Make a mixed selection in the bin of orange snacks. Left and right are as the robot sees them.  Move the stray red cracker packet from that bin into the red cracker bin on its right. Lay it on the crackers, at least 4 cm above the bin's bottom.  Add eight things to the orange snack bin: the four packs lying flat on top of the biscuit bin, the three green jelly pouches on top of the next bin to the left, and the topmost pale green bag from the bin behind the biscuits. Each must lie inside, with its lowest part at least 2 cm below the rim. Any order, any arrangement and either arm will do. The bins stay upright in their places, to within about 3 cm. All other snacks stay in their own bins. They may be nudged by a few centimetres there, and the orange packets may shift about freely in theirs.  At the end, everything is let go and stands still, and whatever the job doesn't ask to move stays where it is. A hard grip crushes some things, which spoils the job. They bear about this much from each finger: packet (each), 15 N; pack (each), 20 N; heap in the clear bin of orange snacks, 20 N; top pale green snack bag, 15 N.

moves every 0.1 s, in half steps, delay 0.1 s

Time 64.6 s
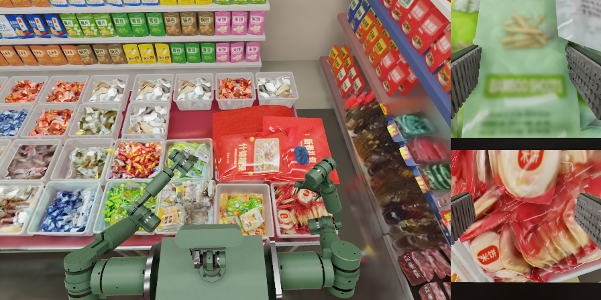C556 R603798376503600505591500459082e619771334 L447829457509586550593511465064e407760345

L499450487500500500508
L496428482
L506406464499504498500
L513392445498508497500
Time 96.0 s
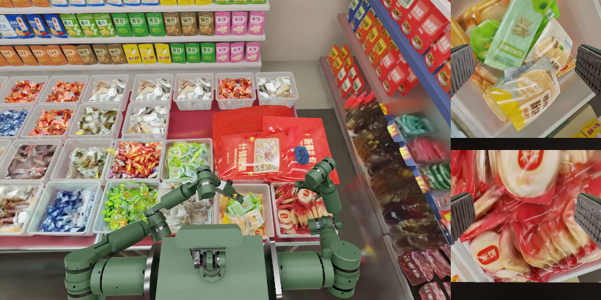C556 R603798376503600505591500459082e619771334 L513795372538592504580470448082e425756340

hold
hold
hold
hold
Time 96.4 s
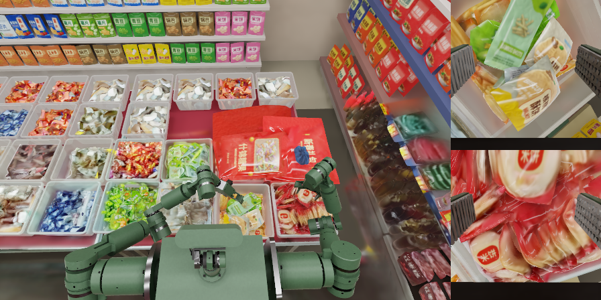C556 R603798376503600505591500459082e619771334 L513795372538592504580470448082e425756340

done
